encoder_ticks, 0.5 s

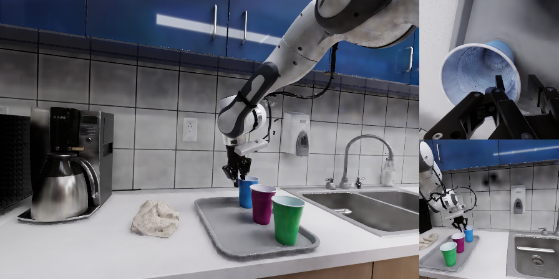R joints 13 34 -2 -96 -18 133 2, 691 87 107, 11 -23 -97, -31 92 -26, 34. Camera -61 439 311, 96 -28 -4, -27 -96 5
2196,2438,2021,952,1844,3561,2076,34

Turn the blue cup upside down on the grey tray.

2222,2352,2025,963,1860,3461,2070,34
